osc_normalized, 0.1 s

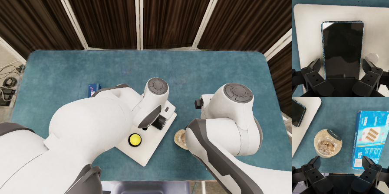R 361 -234 154, -15 -1 -99, 11 -99 -1, 85. L 461 -30 24, -4 3 -100, -88 48 5, 85. Camera 228 -14 878, 36 2 -93, 7 -100 1

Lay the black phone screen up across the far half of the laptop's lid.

[0.000, 0.000, 0.000, 0.000, 0.000, 0.000, -0.99, 0.000, 0.001, 0.007, 0.000, 0.000, 0.000, -1.00]
